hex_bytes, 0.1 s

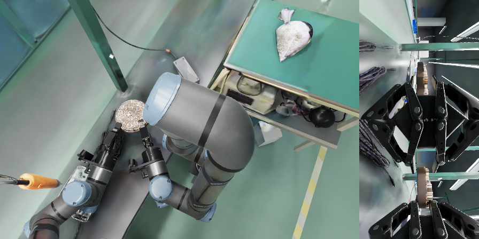R -149 940 305, -33 0 94, 0 -100 -1, 28. L -233 936 289, 32 0 95, 0 -100 0, 56. Camera 1073, 0 95 33, 100 0 0

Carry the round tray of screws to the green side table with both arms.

800800800800800800FFE7FB8217D58008008005C8
